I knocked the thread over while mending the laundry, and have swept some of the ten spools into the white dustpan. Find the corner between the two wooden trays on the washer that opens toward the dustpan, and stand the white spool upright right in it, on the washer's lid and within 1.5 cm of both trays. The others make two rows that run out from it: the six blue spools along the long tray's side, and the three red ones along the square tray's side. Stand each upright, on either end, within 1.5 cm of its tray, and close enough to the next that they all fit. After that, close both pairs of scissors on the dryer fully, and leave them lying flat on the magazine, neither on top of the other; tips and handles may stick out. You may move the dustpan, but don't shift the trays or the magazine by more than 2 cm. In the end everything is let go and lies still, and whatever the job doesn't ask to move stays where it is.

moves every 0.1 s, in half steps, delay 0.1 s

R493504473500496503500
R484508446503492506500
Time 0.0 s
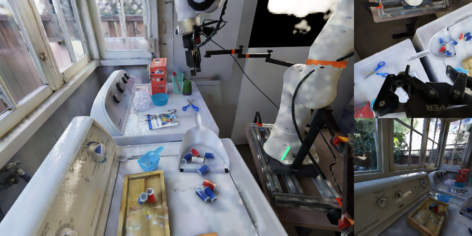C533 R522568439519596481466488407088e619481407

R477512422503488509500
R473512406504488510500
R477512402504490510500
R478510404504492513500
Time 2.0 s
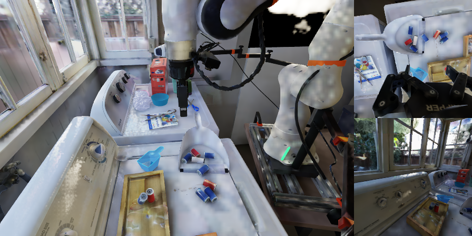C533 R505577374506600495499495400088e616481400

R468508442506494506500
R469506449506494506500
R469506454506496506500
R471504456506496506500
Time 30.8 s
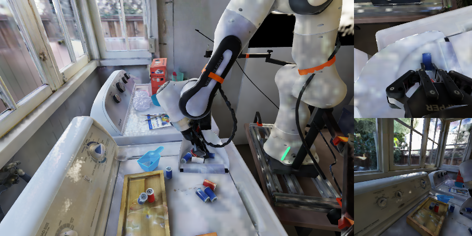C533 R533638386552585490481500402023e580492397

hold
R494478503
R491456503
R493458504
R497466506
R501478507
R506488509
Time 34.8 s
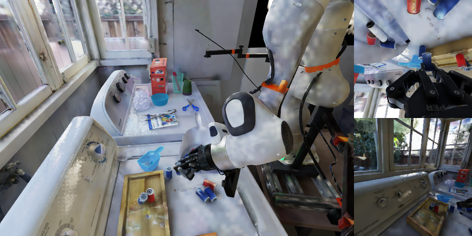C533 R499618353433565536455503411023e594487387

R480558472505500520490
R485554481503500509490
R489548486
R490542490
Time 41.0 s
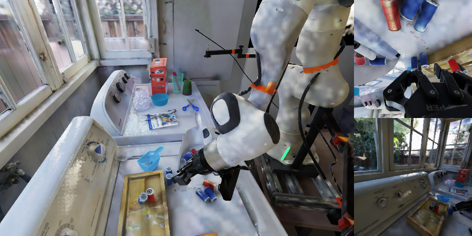C533 R499624348442579521451487414038e590488389

R517500506469502460500
R517502506469502460500
R517504506469502460500
R518504504469502463500
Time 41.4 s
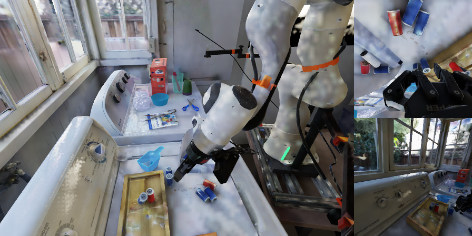C533 R501624349461592507445483418038e592487393

R518506504475502466500
R518506502479500473500
R521506499476500470500
R524508499475500466500
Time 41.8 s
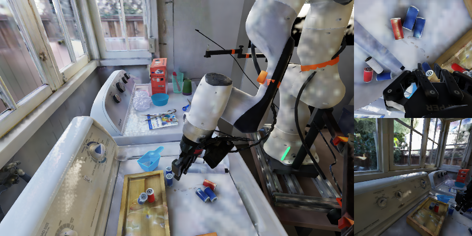C533 R502624349476597494439480423038e593486394

R527510499472500460500
R528508497471500456500
R524506487468500453500
R521504479467500452500
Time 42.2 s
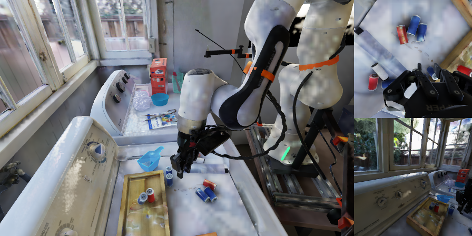C533 R506625352492598482433481428038e592486395

R519508473464500452500
R517512469462500450500
R514514466461500449500
R513514465461500449500
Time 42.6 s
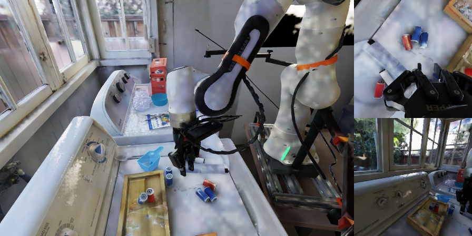C533 R509625353511594469428486432038e589487398

R510512465459500450500
R507512465458502449500
R506510463458502449500
R503508463461502452500
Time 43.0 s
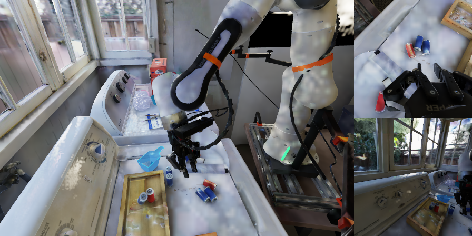C533 R512627352531584456424494436038e579492402

R502508462461502454500
R498504463468500467500
R493498467476498479500
R492494469482498487500
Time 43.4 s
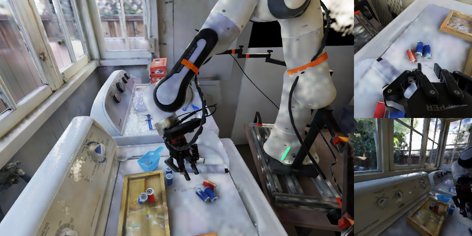C533 R514629351544572446422501438038e570498406

R493486470485498490500
R497484472486498491500
R499486473487498493500
R499492479489498494500
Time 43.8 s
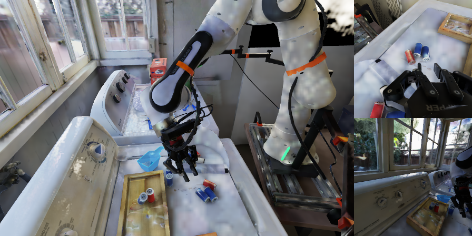C533 R513629350546569444422501438038e567500407

R499498484492498497500
R499500490
R500502494
hold
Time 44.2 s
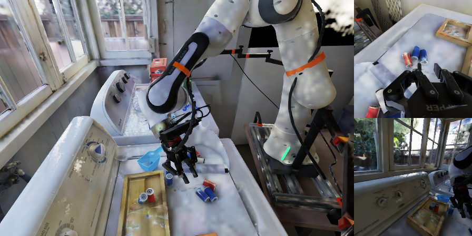C533 R513628347548565441422500437038e566502407

hold
R503496503
R501496504
R501498504
R501498504
R501498504
R503498503
R503498503
R503498503
R503498503
R513508490
R520518480504500501500
R520520480
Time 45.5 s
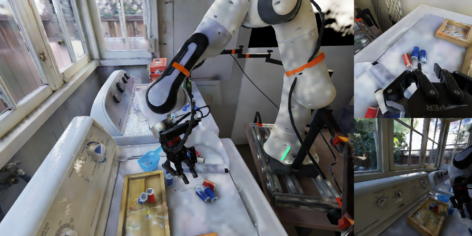C533 R513629347548565441423500437038e566502407

R517524480
R513526482
R510526482
R510528482
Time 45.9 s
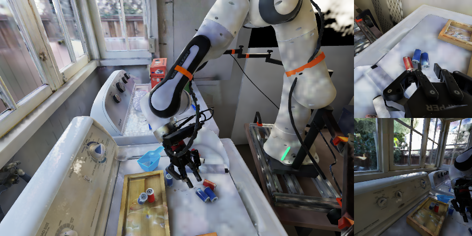C533 R516630344549565442423501436038e566502407

R507528482
R506528483
R503526486
R502526487
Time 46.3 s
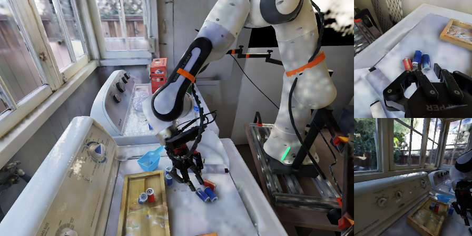C533 R518632342549565442423501436038e566502406

R500526486
R500526486
R500526486
R497524489
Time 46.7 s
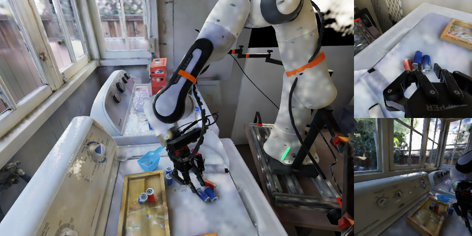C533 R519633342549565442423501436038e565502406

R496522490
R494522491
R494520491
R494520491
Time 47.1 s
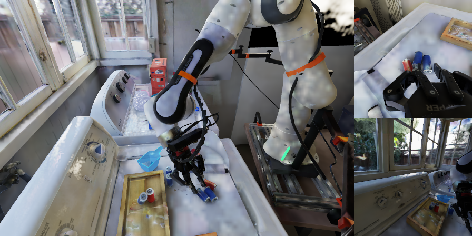C533 R519633341548566442423501436038e565502405

R496518493
R497514494
R499508499
hold
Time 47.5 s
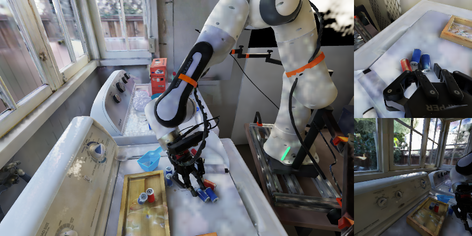C533 R519636340547566442422500437038e564503405

R497498503
R497496503
R497496503
R497496503
R496496501
R497496500
hold
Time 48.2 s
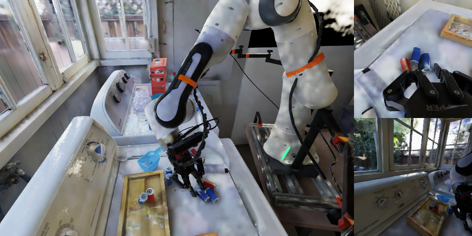C533 R519636340547567442422500437038e564503405

hold
hold
R503498500499498499463
R503498500499498499463
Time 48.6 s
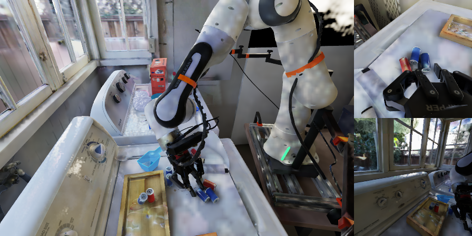C533 R518636340547567442422500437036e564503405

R503498500499498499465
R503498500499500499474
R503498500499500499477
R503498500499500499477
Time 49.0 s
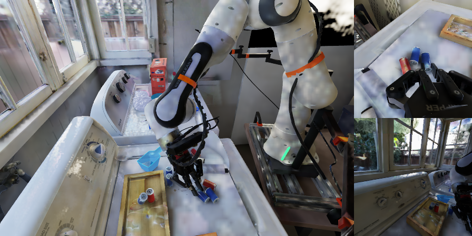C533 R518636340547567442422500437023e564503405

R501498501500500500477
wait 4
R496478504
R493456510
R493458510
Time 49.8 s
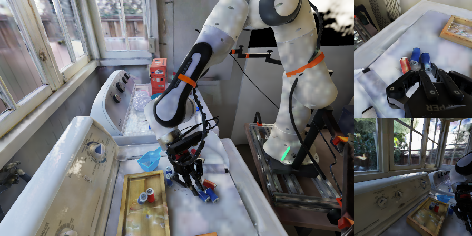C533 R518635340547566442423500437023e564503405

R496468510
R500482506
R504494504
R506498503
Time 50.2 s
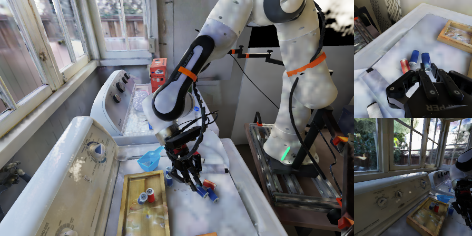C533 R517631341547567442423499436023e567501405

R506500503
R506500503
R504500504
R503498503
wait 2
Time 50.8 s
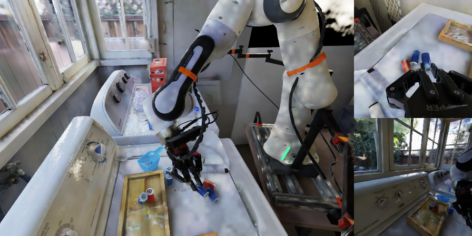C533 R517631342547566442422500437023e567501405

hold
hold
hold
hold
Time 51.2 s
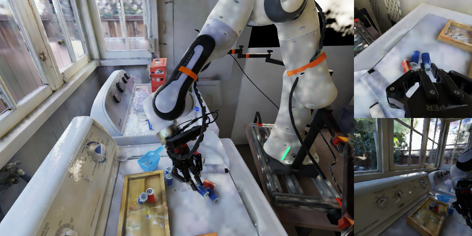C533 R518630341547566442422500437023e568500405

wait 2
R494494503510498513490
R490486504520496526490
R483482503529494538490
R482480501536494546490
R480480500541494547490
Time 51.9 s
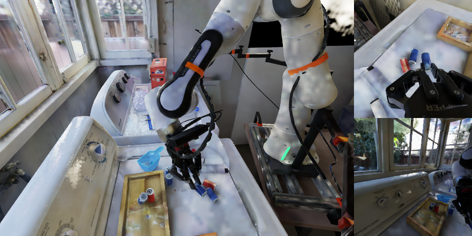C533 R515629341541575447423497436023e572497403

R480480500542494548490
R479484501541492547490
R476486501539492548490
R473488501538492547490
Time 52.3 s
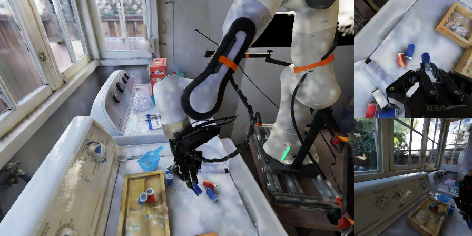C533 R512626341523591465426493433020e583490397

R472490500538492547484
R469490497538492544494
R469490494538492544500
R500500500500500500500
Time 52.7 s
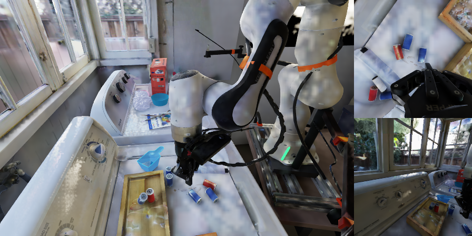C533 R509624341503599486431492428000e589488394

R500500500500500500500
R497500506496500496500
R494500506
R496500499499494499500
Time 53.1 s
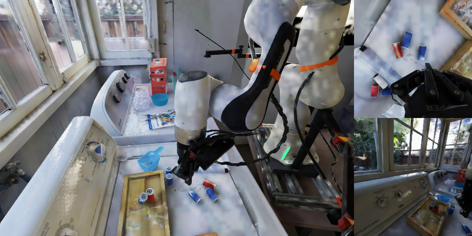C533 R508624341500599489430492429000e590487393

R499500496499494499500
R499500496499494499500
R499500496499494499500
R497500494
